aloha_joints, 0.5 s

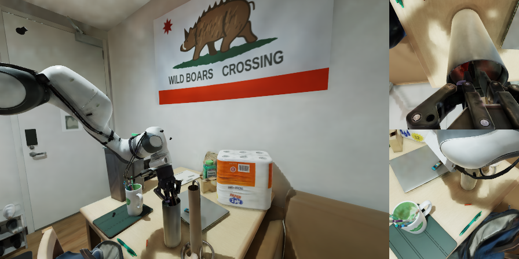R joints -17 27 14 -106 -38 125 113, 626 -128 179, -4 -39 -92, 99 -10 0, 20. Camera 224 -624 575, 74 66 -11, 67 -75 -2
[-0.297, 0.464, 0.247, -1.842, -0.655, 2.178, 1.980, 0.23]

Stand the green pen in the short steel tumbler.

[-0.319, 0.374, 0.268, -1.870, -0.563, 2.134, 1.901, 0.23]
